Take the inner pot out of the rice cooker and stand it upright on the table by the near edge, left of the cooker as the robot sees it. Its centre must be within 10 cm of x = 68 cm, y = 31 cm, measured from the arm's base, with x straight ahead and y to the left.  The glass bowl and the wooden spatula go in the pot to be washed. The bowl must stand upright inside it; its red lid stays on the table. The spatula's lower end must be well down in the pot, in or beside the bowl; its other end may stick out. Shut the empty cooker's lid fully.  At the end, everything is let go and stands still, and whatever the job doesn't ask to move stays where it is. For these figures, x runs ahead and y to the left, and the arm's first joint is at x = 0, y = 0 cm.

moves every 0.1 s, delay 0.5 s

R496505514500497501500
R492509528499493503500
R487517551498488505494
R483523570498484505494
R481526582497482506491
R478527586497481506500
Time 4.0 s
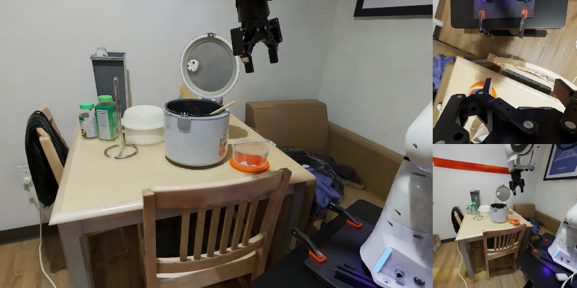C524 R533528419529596497427519435087e614463362

R475526587497480506493
R474524587497479506500
R473523587498479506494
R473523587498479506500
R474523587498479506492
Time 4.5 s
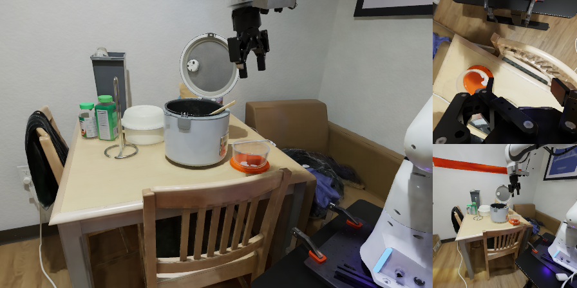C524 R528536440521598499438512422077e609463370

R474523587498480507500
R475521580498481506494
R475519573497483506500
R478514558497487506500
R479510546498489505500
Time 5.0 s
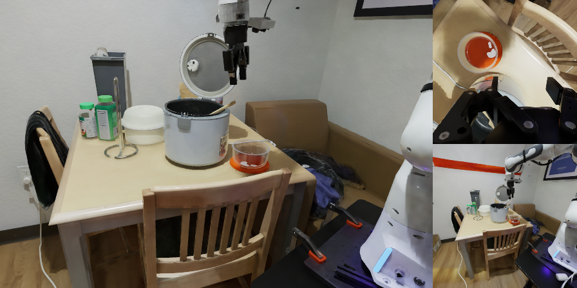C524 R521547470513599499458505409070e597467386

R485504529498493504500
R488499517499496503500
R492497508499498502500
R495495503
R497496501
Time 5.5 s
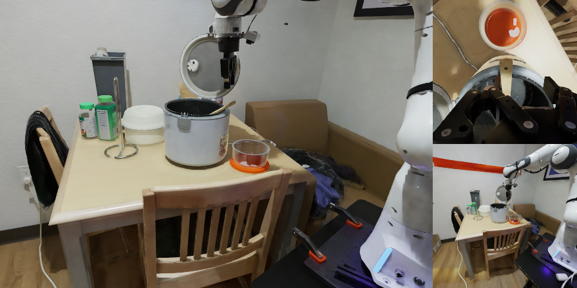C524 R515555494508600499476501403064e589475402

R497497500
R498498500
hold
hold
hold
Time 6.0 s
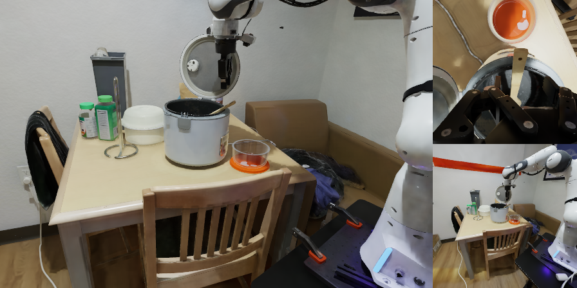C524 R513555498506600500478501402064e586478406

hold
hold
hold
hold
R506509498499500494494
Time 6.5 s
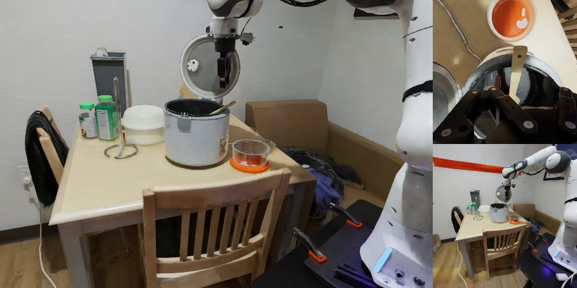C524 R512555498505600499479500402064e586479407

R510518496497500488494
R514527496497500481489
R514532499498500477494
R510532501500501481494
R507529503501501486500
R507524505502502491500
R509519505503502494500
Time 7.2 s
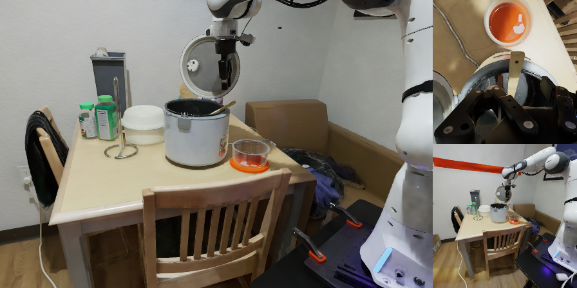C524 R516558496513599494480497402056e584481408

R507510504504502496500
R505504504505502497500
R503501503505501498500
R502500502505501498500
R502500502505501498500
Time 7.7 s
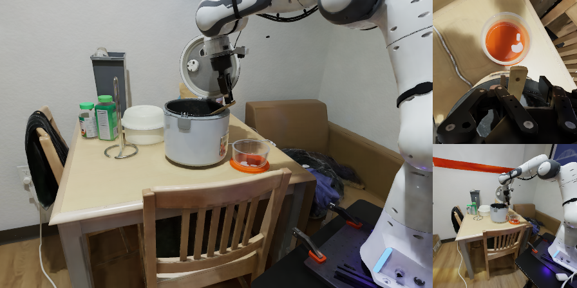C524 R519570495528595490480495402051e578487413

R502500502505501498500
R501501501504501498460
R501501500503501499460
R501500500502500500460
R502499500501500500462
R502498500500500500472
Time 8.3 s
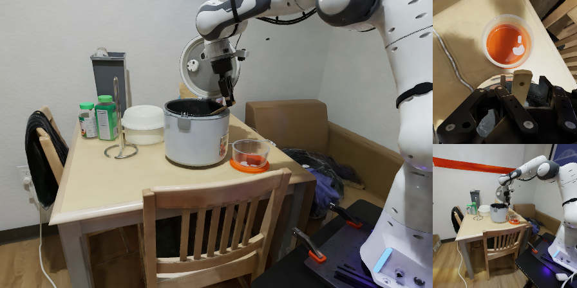C524 R520571495529595491479497402051e578487413

R502498500500500500475
R501499500500500500475
R499500500500500500475
R499500500
hold
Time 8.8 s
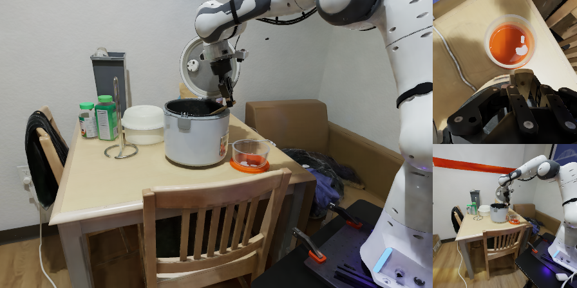C524 R520571496530595493479500402025e578487412

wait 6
R507485497500500501490
R515471494500501502490
R525454475502507507490
R533442456503512512490
R534437435504517517490
R532437421505520521490
R512453413506521521490
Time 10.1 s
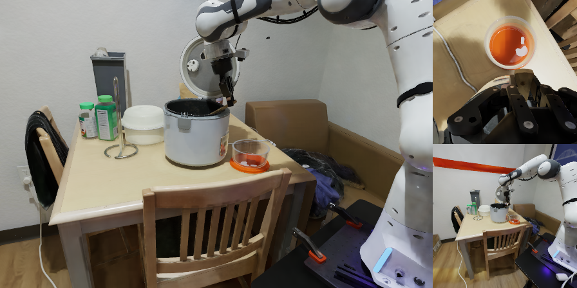C524 R520569496530595494479500402025e581483409

R492470409507521521490
R465496417506518517490
R445515426505515513490
R432527436504513510490
R425532445503512509490
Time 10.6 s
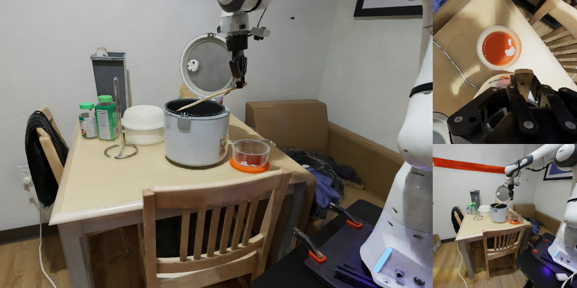C524 R527547480512599497460502408025e594470393

R426538451503511509490
R428543456503511509490
R444560469503508508490
R458575481504505506490
R477587493503503505490
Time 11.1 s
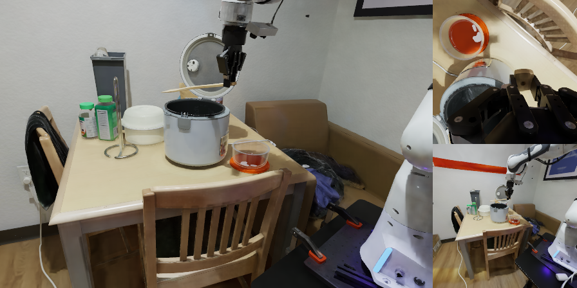C524 R508548453495600506444502417025e604464375

R488594500503502504490
R495595502503501504490
R497595502503501504490
R497591502503501504490
R496588503502501504490
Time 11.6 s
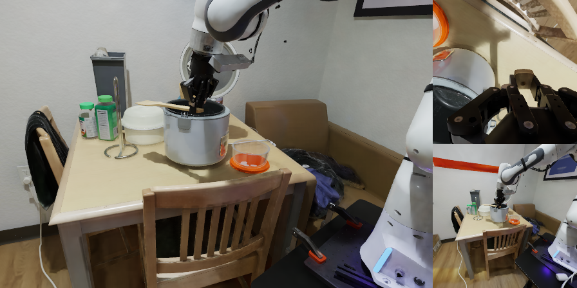C524 R488569440485598513436500423025e596466379

R495575503502501504490
R494564504501501503490
R493549505
R493538506
R492522507
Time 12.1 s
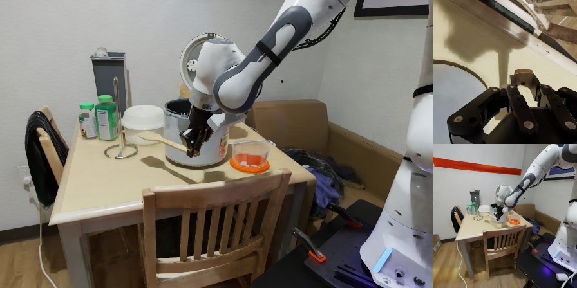C524 R489604440480596517436501423025e585472389

R491511508
R491505509
R492502509
R493502508
R495503507
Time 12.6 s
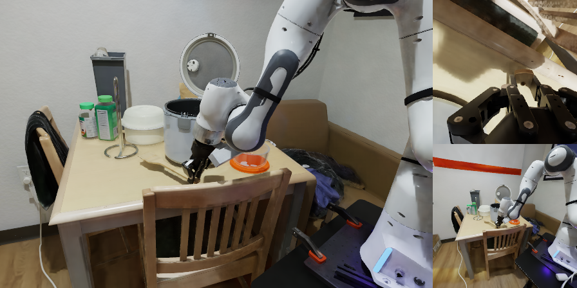C524 R489623438478596517436499423025e575479396

R497503504
R499503502
hold
hold
R502499499
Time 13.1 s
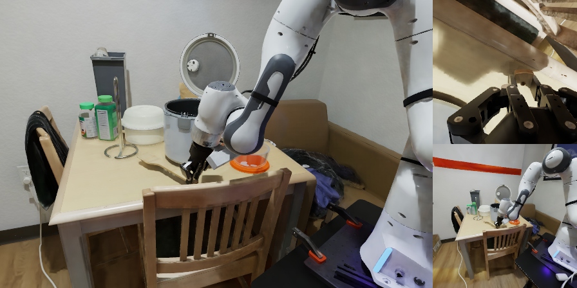C524 R487623440477596518435499424025e572481397

R502498499
R503498500
R502498500
R502498500
R502498500
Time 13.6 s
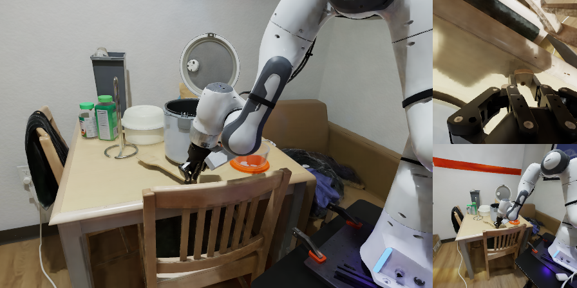C524 R486624441477596518435499424025e571482398

R501498500
R501498500
R501498500
R501498500
R501498499
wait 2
R502500498
R502501498
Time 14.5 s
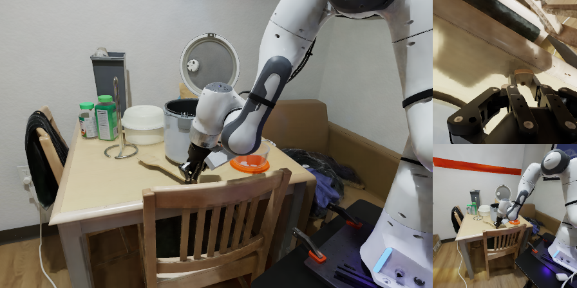C524 R487624441478596519435500424025e572482397

R502501498
R501503499
R500505499
R500507500
R499509500
R499511501
R497512501
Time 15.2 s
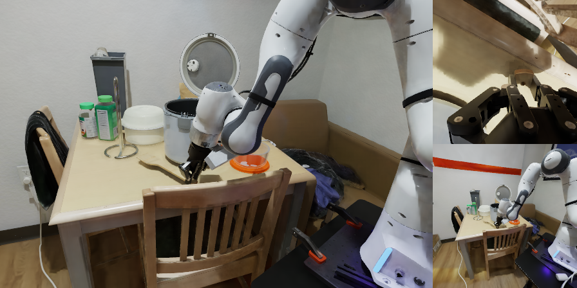C524 R487624441478596519435500424025e572482397

R496514501
R495515501
R494516502
R493515502
R492515503500499503490
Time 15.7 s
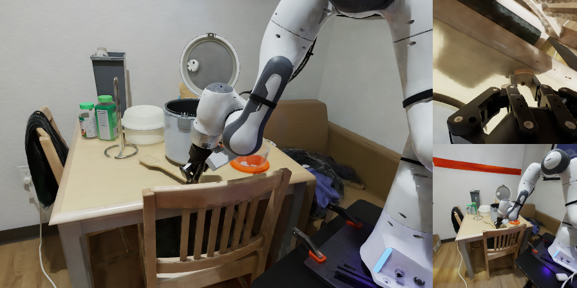C524 R488625440479596519435501424025e571482397

R491515503500499503490
R491516503500499503490
R491517503
R491516503
R491516502
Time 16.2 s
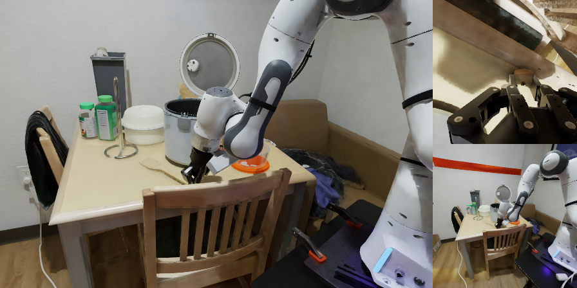C524 R489628440480596519435501424025e570483397

R500500500500500500490
hold
hold
hold
R500500500500500500519
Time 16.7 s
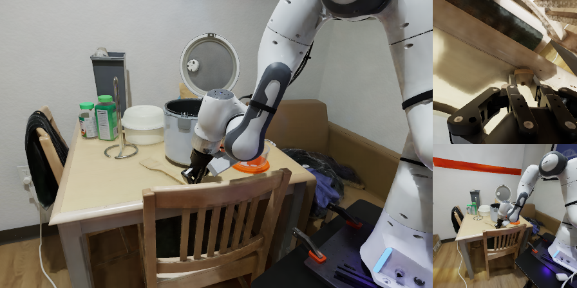C524 R489629440480596519435501424025e569483397

R500499500500500500519
R500499500500500500519
R500499500500500500512
hold
R501500499
R501484499499502499500
R501468500499503499500
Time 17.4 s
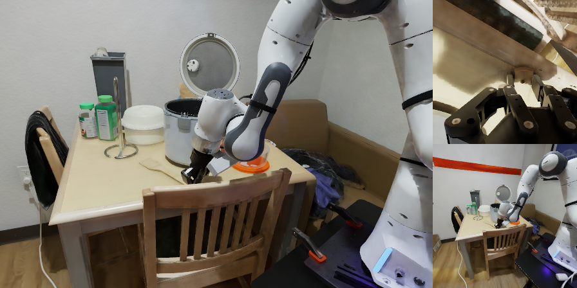C524 R489629440479596519435501424041e569483397

R500442500498505499500
R500422500497507500500
R503410499497507499500
R505406498497507499500
R506407496497507499500
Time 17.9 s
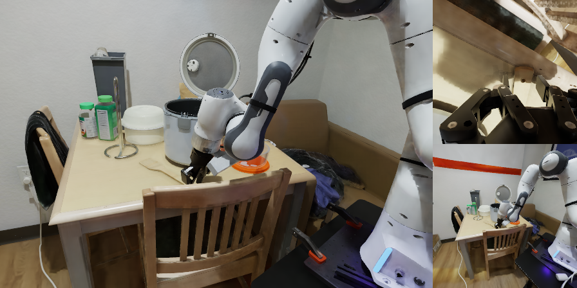C524 R489627440481596519435502424044e572481395

R505409496496507499500
R498412505496507499500
R491415513496508499500
R476432534495508499495
R463450551494509500495
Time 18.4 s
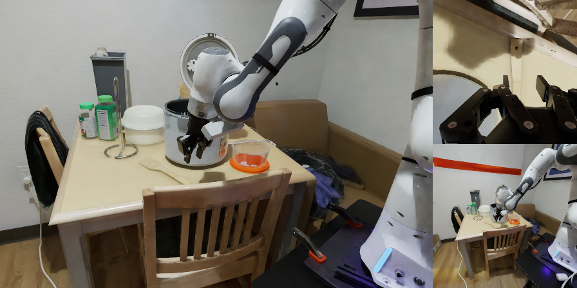C524 R489596441484597519426502432044e586471387

R450474567494508500493
R441494578493508500500
R436508583493508500494
R433514587493508499500
R436514581494507499494
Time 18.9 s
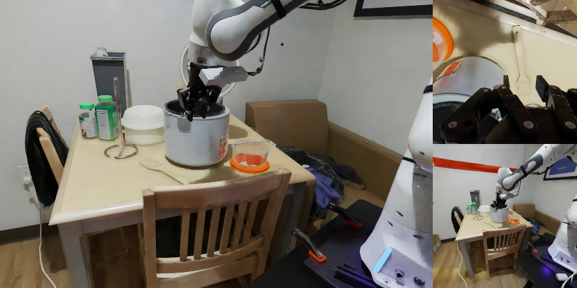C524 R489564446489597520419503442039e594467381

R440511576495507500500
R449510562496505500500
R457509551498504501500
R467509534
R475510522
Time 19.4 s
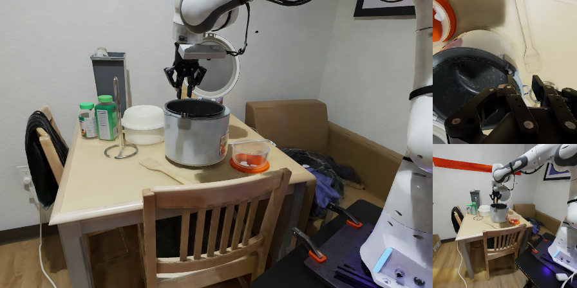C524 R475559472493599515413501451032e580477396

R482509513
R486509508
R489508506
R491509506
R492509506
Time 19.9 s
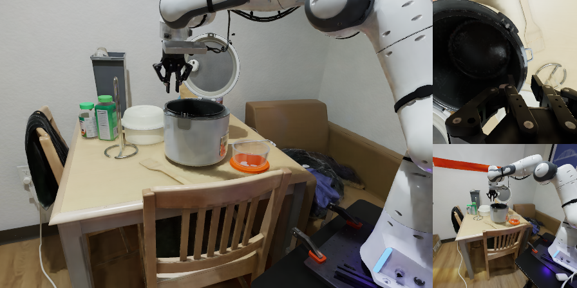C524 R464559487494599513410500457029e567493408

R494506505
R496502504
R498499502
R500497500
R502497499
